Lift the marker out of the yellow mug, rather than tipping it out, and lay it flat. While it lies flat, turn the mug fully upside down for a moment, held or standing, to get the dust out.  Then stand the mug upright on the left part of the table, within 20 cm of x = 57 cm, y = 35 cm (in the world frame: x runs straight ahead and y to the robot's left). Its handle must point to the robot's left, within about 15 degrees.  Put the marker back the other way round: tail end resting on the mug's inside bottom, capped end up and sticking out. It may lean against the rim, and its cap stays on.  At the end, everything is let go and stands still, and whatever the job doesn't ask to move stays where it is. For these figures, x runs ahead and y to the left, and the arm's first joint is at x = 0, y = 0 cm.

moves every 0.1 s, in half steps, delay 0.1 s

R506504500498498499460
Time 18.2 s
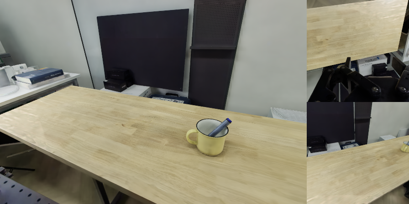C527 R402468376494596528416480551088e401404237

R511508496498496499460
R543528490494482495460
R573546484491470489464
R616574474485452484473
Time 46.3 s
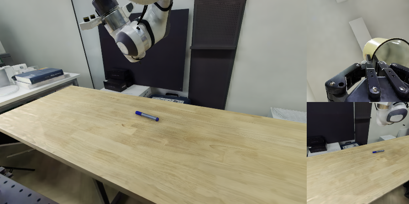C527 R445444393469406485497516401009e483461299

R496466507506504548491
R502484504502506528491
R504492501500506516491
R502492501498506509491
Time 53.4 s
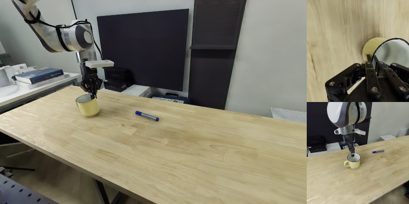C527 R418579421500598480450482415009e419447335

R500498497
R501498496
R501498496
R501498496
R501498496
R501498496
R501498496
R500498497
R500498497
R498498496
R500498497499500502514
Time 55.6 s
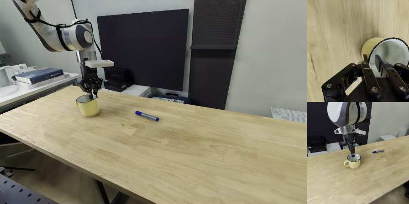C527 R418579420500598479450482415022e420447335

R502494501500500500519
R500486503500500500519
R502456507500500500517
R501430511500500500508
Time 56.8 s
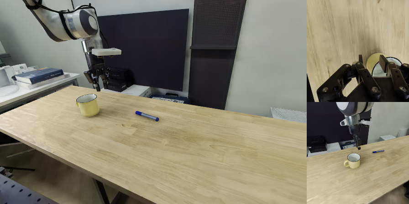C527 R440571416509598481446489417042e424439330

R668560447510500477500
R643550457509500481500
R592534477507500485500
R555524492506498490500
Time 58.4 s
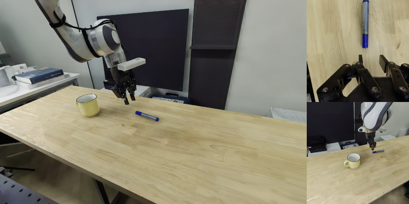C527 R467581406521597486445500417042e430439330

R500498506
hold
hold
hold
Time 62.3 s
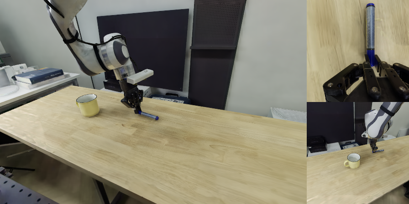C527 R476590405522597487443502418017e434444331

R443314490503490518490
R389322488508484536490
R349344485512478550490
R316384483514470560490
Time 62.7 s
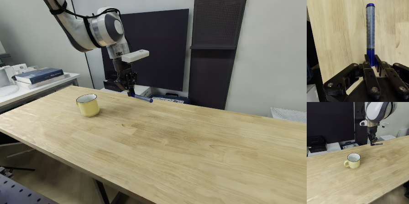C527 R463566410509599494450500413017e434431322

R303416485516466564490
R299438487517464565490
R301446494519464567490
R304448499519466567490
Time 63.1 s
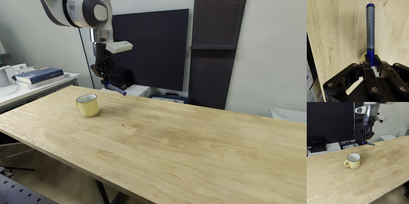C527 R432554411476597503468495405017e436423314

R309446503519466567490
R330450506517468560490
R350458508517472554490
R398474507513480540490
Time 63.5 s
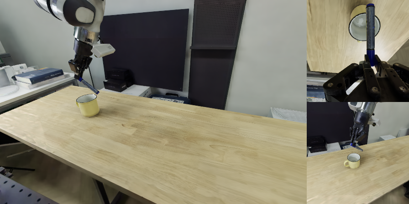C527 R405546412448585506486498401017e440422312

R434484506506488529490
R469492505503494518490
R485492505501498514490
R492490506501500511490
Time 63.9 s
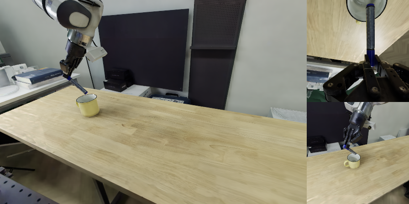C527 R397546412441581506491501400017e442424313

R493490508499500510490
R495490506498500509490
R493490505498500509490
R495492506499500507490
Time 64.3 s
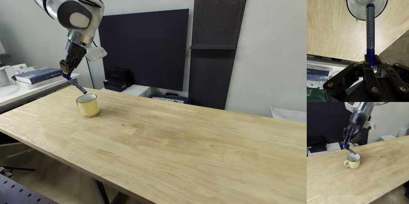C527 R397545412439579506491500400017e442424313

R498496506
hold
hold
hold
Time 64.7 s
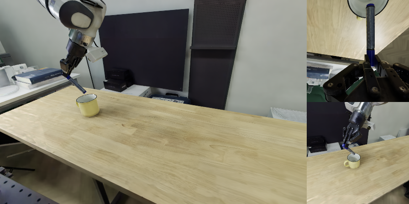C527 R397544413437578506491500400017e443425313

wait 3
R501508498
R504516498
R511548499
R518580500
R526610504
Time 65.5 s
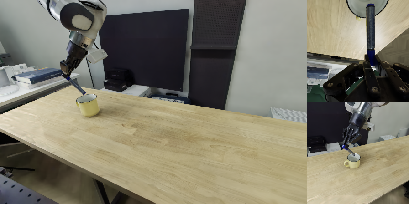C527 R397548412437577505491499400017e445428315

R530628508
R526616510
R519596511502500494490
R512564513501498493490
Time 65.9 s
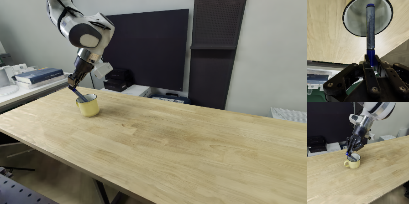C527 R400563412435576505490499401017e449435319

R509540514502498491490
R508524512502498489490
R509516508502498489490
R509514505502498489490
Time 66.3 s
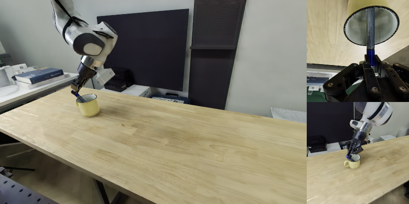C527 R400566413434575506490499401017e450439321

R510516504501498490490
R510516501501498490490
R510516501501498490490
R507514501501498490514
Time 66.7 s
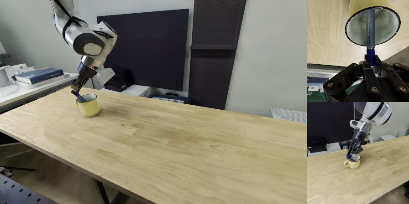C527 R401567413435576506491500400017e450439321

R504508501500500494514
R502504501498500496514
R503500500498502499507
hold
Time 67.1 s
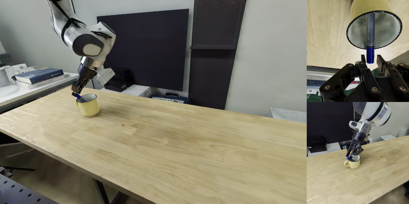C527 R401568414438578506492501400031e449439322

hold
hold
hold
R500496497
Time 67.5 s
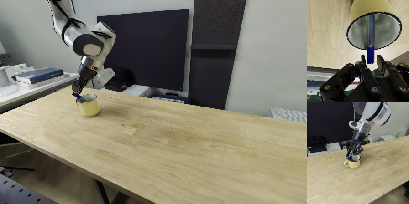C527 R401569414438578506491500400031e449439322

R500496497
hold
R503490497500500500509
R504482498500500500509
R517450496500500500507
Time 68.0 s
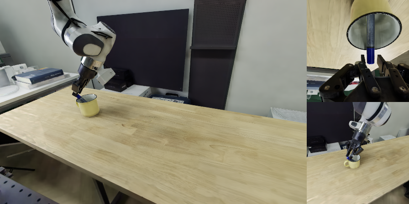C527 R401568414438578506491500400040e449438321

R527420494
R533394489
R536380483
R526402480
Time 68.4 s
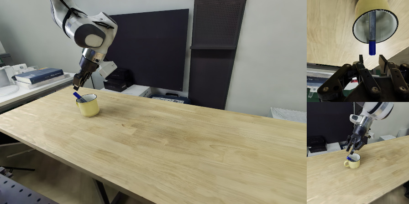C527 R407557416439579507490501401040e448434318

R514430475
R498464475
R490486475
R487496478496498505500
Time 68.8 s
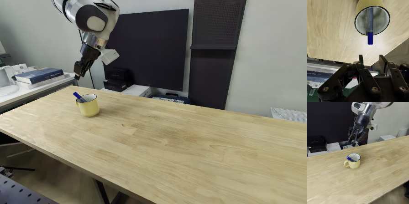C527 R410548415440579507490501400040e447428314

R489496482498498506500
R491494486
R492494488
R494494489
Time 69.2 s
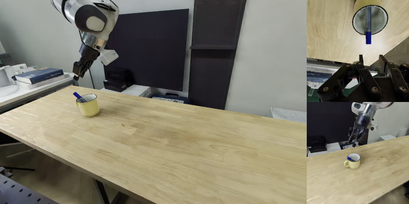C527 R409549414439579506491500400040e447428313

R495494493
R495494496
R496496499
hold
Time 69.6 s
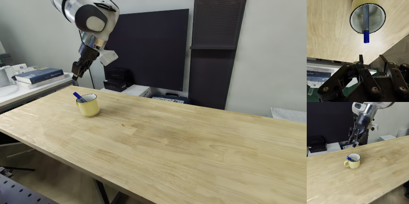C527 R408548413438578505491499400040e448428313

hold
hold
hold
hold
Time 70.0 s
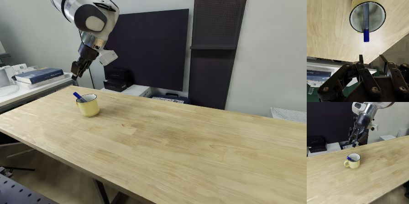C527 R408548413437578505491500400040e448428313

hold
hold
hold
hold
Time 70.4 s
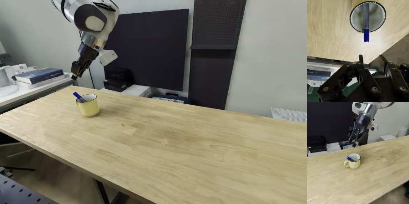C527 R408548413437578505491500400040e448428313

hold
hold
hold
hold
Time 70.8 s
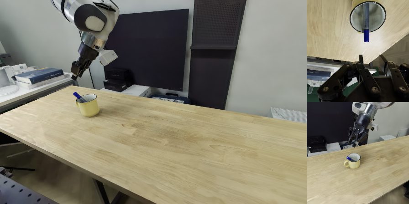C527 R408548413437578505491500400040e448428313

hold
hold
hold
hold
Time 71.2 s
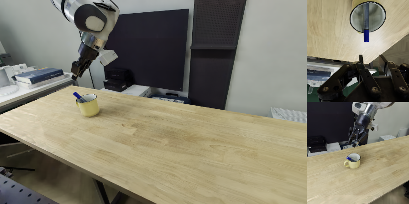C527 R408548413437578505491500400040e448428313

done
